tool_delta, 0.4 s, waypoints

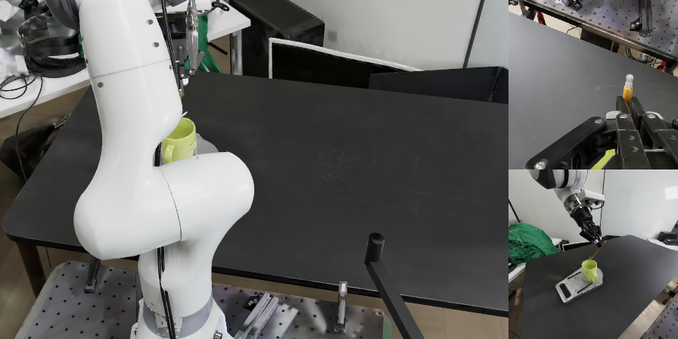R -158 793 1106, 12 71 -70, -97 -6 -23, 7. Camera 1045, 0 68 74, 100 0 0

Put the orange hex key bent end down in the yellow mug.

R491528488493518514493
